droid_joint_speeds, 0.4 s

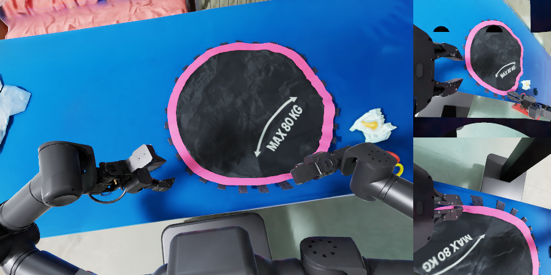R joints -36 -108 61 -135 -14 14 56, 263 -357 102, -3 16 -99, 98 21 1, 9. L joints -72 63 -43 -134 112 87 11, 314 111 258, 18 -45 -88, -94 -35 -1, 59. Camera 151 -26 1076, 30 -1 -95, -13 -99 -3

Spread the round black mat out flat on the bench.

[0.35, 0.14, 0.15, 0.13, 0.23, -0.03, -0.37, 1.00, 0.00, 0.00, 0.00, 0.00, 0.00, 0.00, 0.00, 0.44]
